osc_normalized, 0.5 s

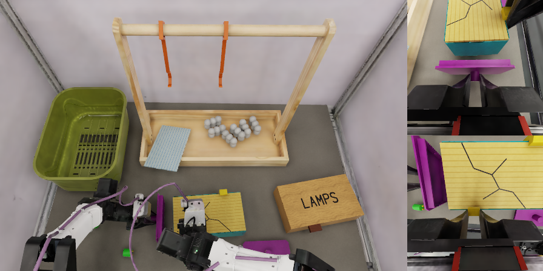R 184 25 101, 57 6 -82, 7 -100 -2, 26. L 253 161 61, 4 -89 -45, -100 -5 2, 22. Camera 4 -2 1050, 50 0 -86, 1 -100 1

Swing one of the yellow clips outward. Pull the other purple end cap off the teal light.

[-0.003, 0.071, 0.000, 0.001, 0.003, -0.003, 1.00, 0.005, 0.003, 0.000, -0.004, -0.004, 0.007, 0.99]
